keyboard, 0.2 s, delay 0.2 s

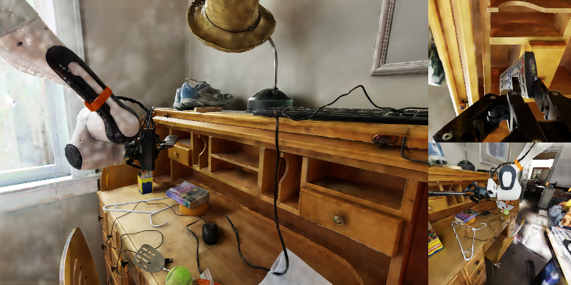R -206 171 828, 45 7 89, -3 100 -7, 16. Camera 459, 0 19 98, 100 -2 0

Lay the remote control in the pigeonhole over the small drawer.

> d10 f1 w35 x16
